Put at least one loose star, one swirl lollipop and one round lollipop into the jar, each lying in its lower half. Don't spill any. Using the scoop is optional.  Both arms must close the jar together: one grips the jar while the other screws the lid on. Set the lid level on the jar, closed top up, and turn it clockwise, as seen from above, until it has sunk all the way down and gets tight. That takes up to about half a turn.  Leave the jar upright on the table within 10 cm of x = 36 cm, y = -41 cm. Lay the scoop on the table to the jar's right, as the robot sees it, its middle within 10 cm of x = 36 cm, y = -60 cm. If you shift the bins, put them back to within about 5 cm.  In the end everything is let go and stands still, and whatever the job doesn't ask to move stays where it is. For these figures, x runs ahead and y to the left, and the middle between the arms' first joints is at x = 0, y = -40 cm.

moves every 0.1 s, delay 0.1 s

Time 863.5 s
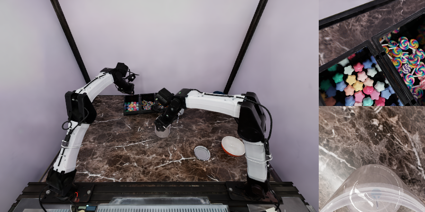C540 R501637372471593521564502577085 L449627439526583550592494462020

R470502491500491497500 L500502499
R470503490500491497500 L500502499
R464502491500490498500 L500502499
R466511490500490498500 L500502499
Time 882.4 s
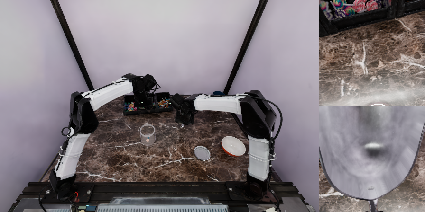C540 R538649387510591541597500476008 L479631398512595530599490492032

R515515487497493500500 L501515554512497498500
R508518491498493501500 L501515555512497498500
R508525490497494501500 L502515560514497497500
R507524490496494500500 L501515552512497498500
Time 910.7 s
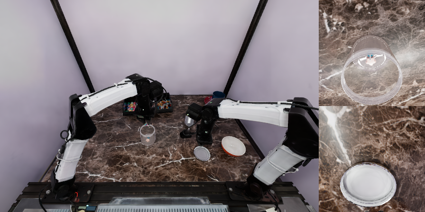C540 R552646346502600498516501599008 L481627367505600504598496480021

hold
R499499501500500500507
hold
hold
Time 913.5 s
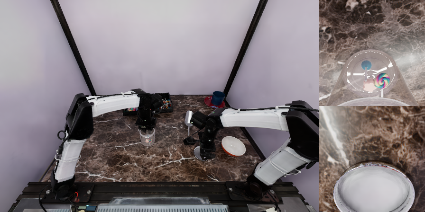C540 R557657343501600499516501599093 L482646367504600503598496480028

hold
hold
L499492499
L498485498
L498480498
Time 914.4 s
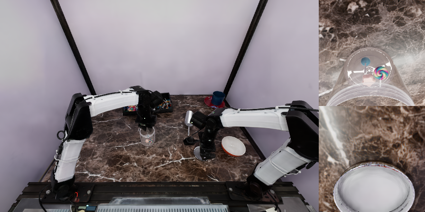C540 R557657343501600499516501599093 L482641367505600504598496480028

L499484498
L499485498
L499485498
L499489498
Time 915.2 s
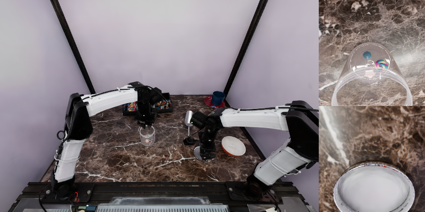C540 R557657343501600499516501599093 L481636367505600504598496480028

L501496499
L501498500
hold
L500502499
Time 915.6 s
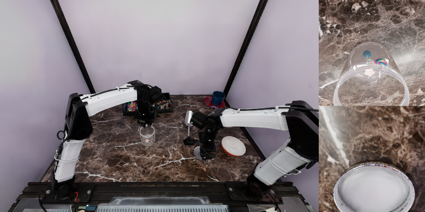C540 R557657343501600499516501599093 L481635367505600504598496480028

L501502500
L501502500
L500502501
L500502501
L500502500
L501502500
L500502500
hold
L500502500
L500502500
L500502499
L500502500
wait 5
R500505500
R500509500
R500509500
R498510502
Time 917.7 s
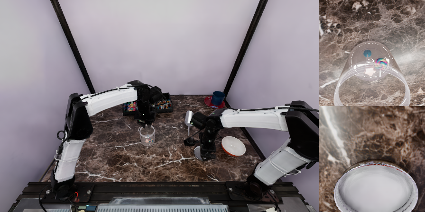C540 R558658342502600498516502599093 L481635367505600504598496480028

R497510503
R497512503
R498513502
R498514503
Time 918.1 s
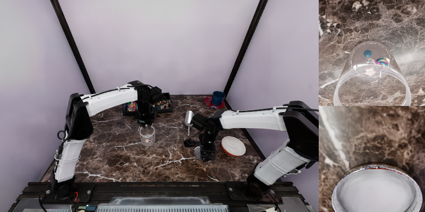C540 R558660342502600498516501599093 L481635367505600503598496480028

R497514503
R497511503
R497508503
R497505503
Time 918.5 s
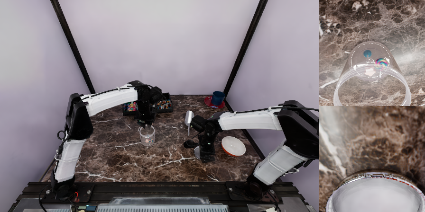C540 R558663342502600498516501599093 L481635367505600503598496480028

R498504502
R498504501
R499504501500500499495
R499504501500500499495
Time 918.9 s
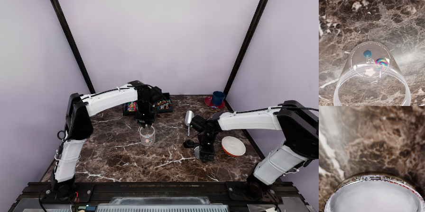C540 R557663343501600499516501599093 L481635367505600503598496480028

R499502501500500500490
R499500501500500500490
R500500501500500500490
R499500500500500500490
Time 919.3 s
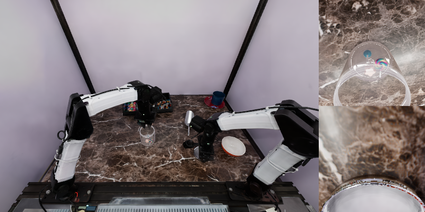C540 R557664343502600498516501599086 L481635367505600503598496480028

R500500500500500500495
R499500500500500500495
R500500500500500500495
R500500500500500500505
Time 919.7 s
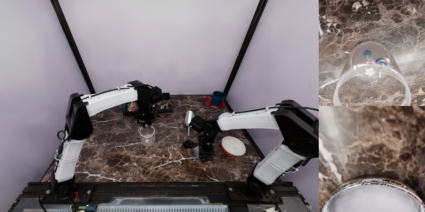C540 R557664343502600498516501599086 L481635367505600503598496480028

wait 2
R495486502
R490472504
R490471505
R485461508501500502500
R484458505501500504500
R483456504501500504500
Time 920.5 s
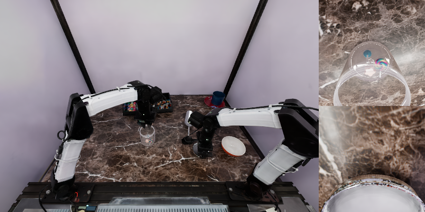C540 R555657346501600499516501599086 L481635367505600503598496480028

R477455507502500512500
R473456508503501519500
R470459508504501525500
R467461511505500529500
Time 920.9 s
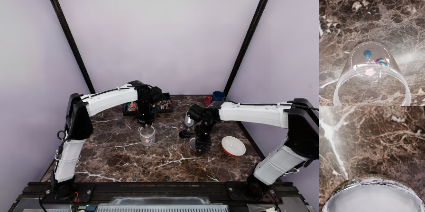C540 R549648347492600500516501599086 L481635367505600503598496480028

R464463515507500531500 L498496500499500495500
R462465516508499532500 L497491500498500491500
R461467515508499532500 L495485498496501484500
R462469514507498533500 L493477498496501478500
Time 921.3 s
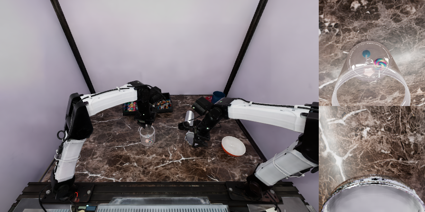C540 R541640351465593506518501598086 L481636367508600500598492482028

R462468514507499533500 L494469498496502472500
R462466515508499534500 L498465498497503469500
R461463515509499535500 L503467497497504468500
R460460516509499535500 L506471496496505469500
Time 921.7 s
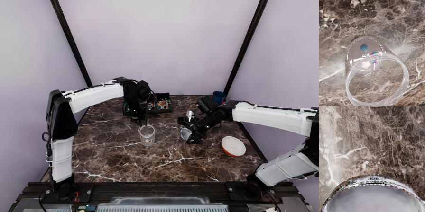C540 R534637354445583509518502598086 L476629368528596497595472487028

R460458517509499536500 L509473495496505468500
R460456518510499536500 L511473494497506468500
R462455518510500537500 L514472493497505467540
R462453518510500537500 L517469493498505466540
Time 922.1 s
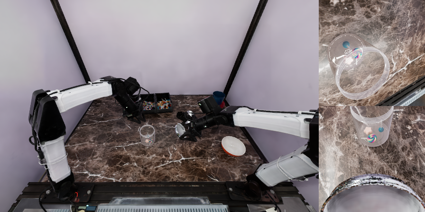C540 R525632357425565513519503598086 L476624368551586492585449491035

R463451518511499537500 L520469494498505466540
R463451518511499536500 L521469494498504466527
R464452517511499536500 L524469494498504466522
R466451516511499536500 L525469493497503466508
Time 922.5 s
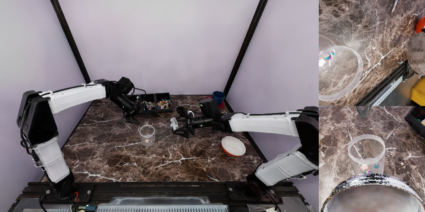C540 R517626363411541518521503598086 L479620367571570488569428493090

R474455509510498529500 L520471494499503472500
R476453506510498528500 L519470495500503473500
R479453504510498526500 L517470496501502475500
R480457503510498525500 L515472496500502476500
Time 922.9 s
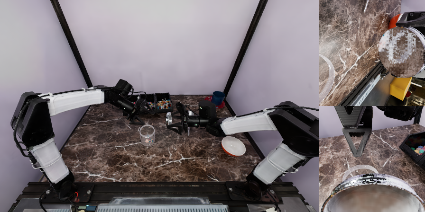C540 R510621367404519521522504597086 L485617366584552486552415497094

R481463503509498523500 L516472495500502474500
R482460503509499524500 L517470495500503473500
R484460503509499523500 L515470494501503474500
R485459503509500521500 L514468494502503475500
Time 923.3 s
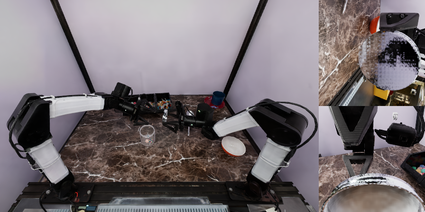C540 R505619368402503520520505598086 L489615367592536486537407503094

R490458503509501518500 L510470493504503481500
R493458504509501514500 L506474492505504486500
R496462503509501512500 L503478490505504490500
R496468504507502509500 L502483488505505493500
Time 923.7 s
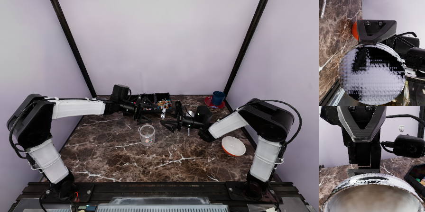C540 R502616368402494519519505598086 L491611368596523488524403505094

R496472503506502508500 L501487488504505494500
R496475503505502507500 L500489487504505495500
R497478503505501506500 L500491489504504496500
R498485502503501504500 L499493492503502497500
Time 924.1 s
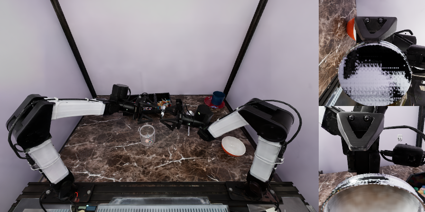C540 R501611369403488519519502598086 L492609367597520486521402503094

R500493501 L500496496502501498500
R500498500
L500503501
L500503501
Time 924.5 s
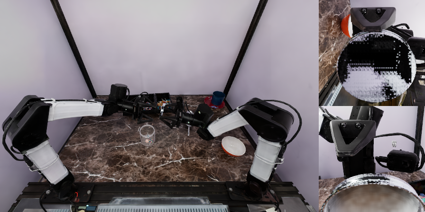C540 R501608369403485520520501598086 L492607365597517485518402500094

L500504501
L500504501
L500504501
L500503501
L500503501
L500503502
L500503501
L500503501
L500502501
L500502501
L500502501
L500502501
L500502501
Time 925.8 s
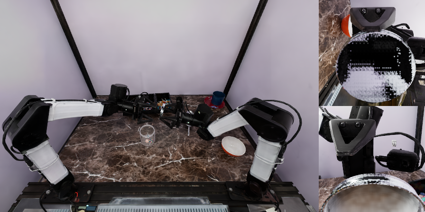C540 R501609369403485520520501598086 L492607365597517485518402500094

L500502501
L508502500500501501500
L516503499500503500500
L523503500501505500500
L525498503502505499500
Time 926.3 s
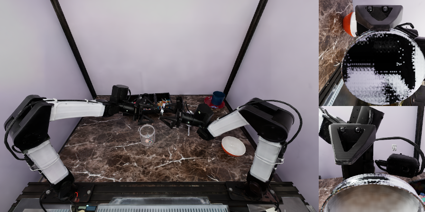C540 R501608369403485520520501598086 L493609364597519483519402502094

L520490506504503498500
L513486510505501497500
L510487511505501497500
R500502500 L510489512504500497500
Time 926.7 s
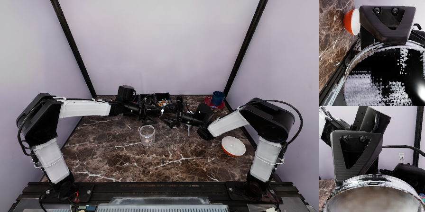C540 R501608370403485521521501598086 L498610365596519480520402502094

R499503499 L509491510504500498500
R498503497 L508491511504500498500
R497503496 L508491513505499498500
R497504495 L508491516505499498500
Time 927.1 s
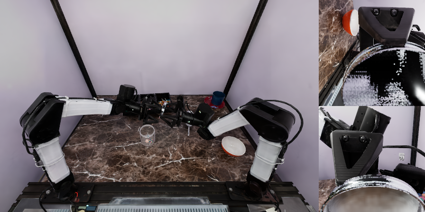C540 R502607371404485523523501597086 L499610366596519479520402503094

R497503494 L507491515505498498500
R497503495 L505492513505498498500
R497503495 L504493510504498498500
R497503496 L504494510504499498500
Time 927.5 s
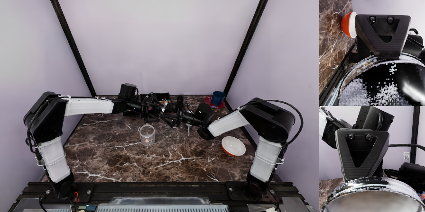C540 R502608371404485522522501597086 L500610368596518479519402502094

R498503496 L503494510504498498500
R498503496 L503493510504498498500
R498503497 L503493509504498498500
R499502499 L502494506504499498500
R501501503 L501496503
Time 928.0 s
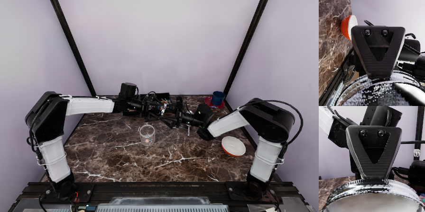C540 R501608369403485520520501598086 L500609370596518481518402500094

R502501505
R502501506
R502501506
R502501505
R502501505
R502501505
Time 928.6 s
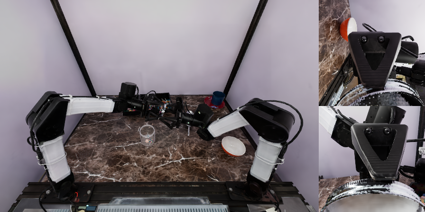C540 R501608368403485518519501598086 L501608371597518482518402499094

R502501505
R501501504
R501501503
R501500503
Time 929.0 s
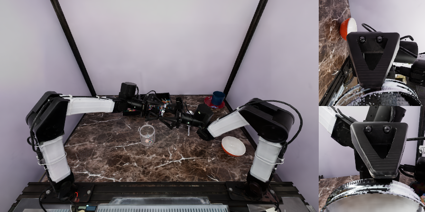C540 R501608368403486519519501598086 L501608371597518482518402498094

R501499502
R501498502
R500498501
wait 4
L500499499500500500460
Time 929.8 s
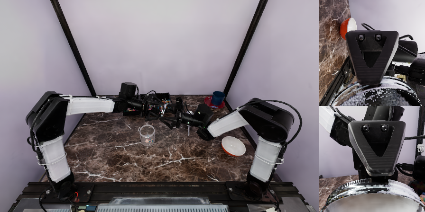C540 R501609369403486519519501598086 L501608371597518482518402498094

L500499499500500500460
L500499499500500500460
R498509500497499497500 L503497496501502499460
R498510500496499496500 L503497495501502499460
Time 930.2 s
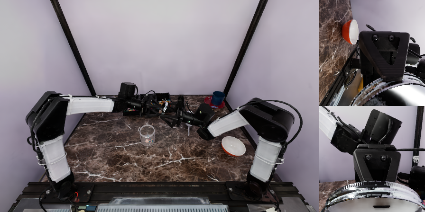C540 R502605370404481520521498598086 L499609372597518483519402499043

R495514498495498495500 L506496491501503499466
R493516494495497495500 L509496486500504499477
R492516494495497495500 L510496485500505499478
R492516494495497495500 L510496485500505499478
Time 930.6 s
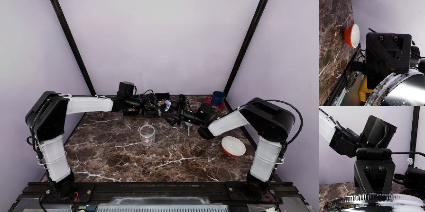C540 R503604371405480522523497597085 L498609374597519486519402499023

R492516494495497495500 L510496485500504499478
R492516494495497495500 L510496485500504499490
R492516494495497495500 L510496485500505499490
R492516494495497495500 L510496485500505499490
R492516494495497495500 L510496485500505499490
R492516494495497495500 L510496485500505499490
R492516494495497495500 L510496485500505499490
R492516494495497495500 L510496485500505499490
R492516494495497495500 L510496485499505499490
R496508497497498497490 L505498492500502500540
R500500500500500500490 L500500500500500500540
L499500499500500500540
R501496498 L497500502500500500535
R501495498 L488498503500500501532
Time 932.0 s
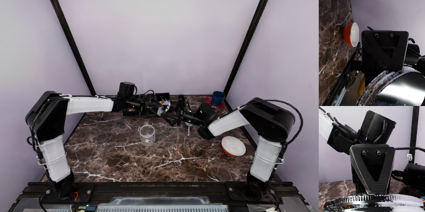C540 R503605371404482522523499597085 L499609373597518484518402499069

R501495498 L481497504500500501518
R500495498 L480493500500499507500
R501495498 L483488496501499511500
R501495498 L491480487503499517500
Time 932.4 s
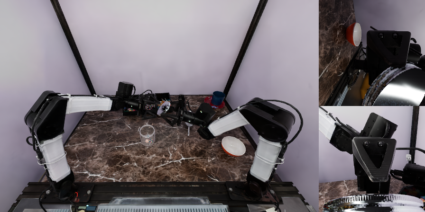C540 R503605371404482522523499597085 L495610375597520484521402499094

R501495498 L496478482505499521500
R500496498 L499484478504499525500
R500497499 L499494476501498527500
L495504480499497525500
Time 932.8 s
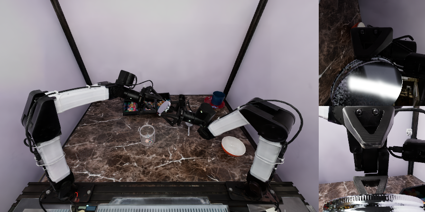C540 R503605371404480522523498597085 L497599372593534485532406490094

L493512485498497524500
L492516489497497522500
L494515491497497520500
L495516492497497518500
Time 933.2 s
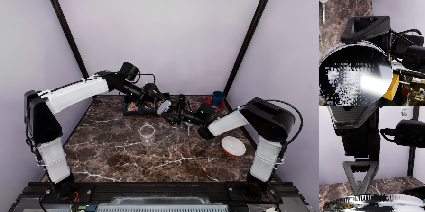C540 R503604371405480522523497597085 L497595368587548487547412488094

L495515491497497517500
L496513492498498516500
L496512493498498515500
L495513495498498512500
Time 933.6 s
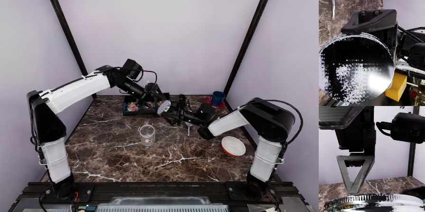C540 R503604371405479522523497597085 L498594366582557488555418487094

L494515497497498510500
L494516498497498508500
L495514499497498507500
L496512500498498506500
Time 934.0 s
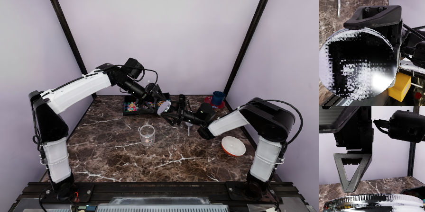C540 R503604371405479522523497597085 L497595365579561489560421488094

L497510500498499505500
L498507499499499503500
L499502499
hold
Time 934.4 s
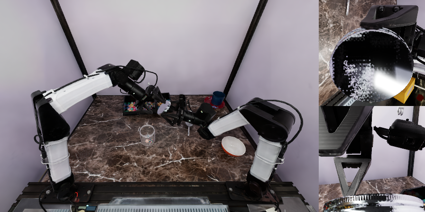C540 R503604371405479522523497597085 L497598365576564488563423490094

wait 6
L504503500499501500500
L509508500498502501500
L513512501498502501500
L516517503497503502500
L515515508498502501500
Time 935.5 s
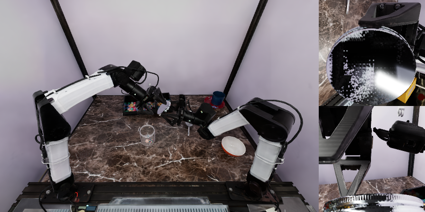C540 R503604371405480522523497597085 L499600364575565486564424490094

L514510513
L509505510
L507500511
L505500511500499499500
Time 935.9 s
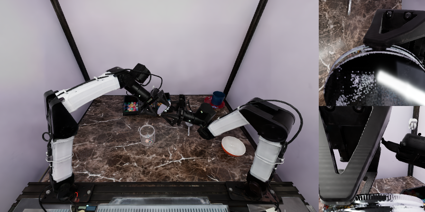C540 R503604371405480522523497597085 L501603366574566485565425491094

L504500512
L503503513500499499500
L503503515
L503503515500498499500
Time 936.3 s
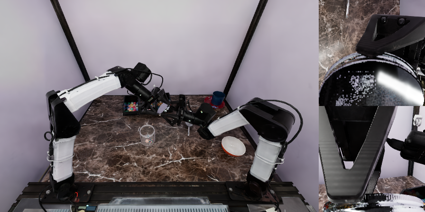C540 R503604371405480522523497597085 L502602368575565486564424490094

L502502513
L501502511
L500501511
L500501511
L500501511
L501501510
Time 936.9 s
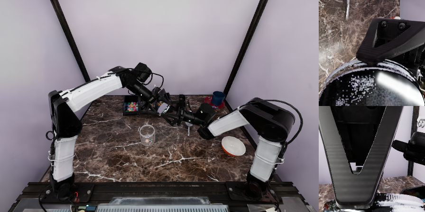C540 R503604371405480522523497597085 L503603369575565486564424490094

L501501509
L501501505
L501499502
L501498500
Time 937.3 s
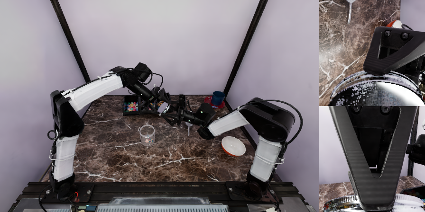C540 R503604371405480522523497597085 L503603371575565487565424491094

L501498499
hold
hold
hold
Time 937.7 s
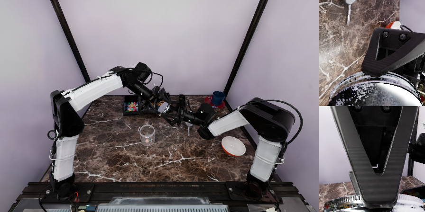C540 R503604371405480522523497597085 L503603371575565488564424491094

L500500499
L499501499
hold
L499502500
L499502500499500501485
L499502500499500501485
L499502499499500501490
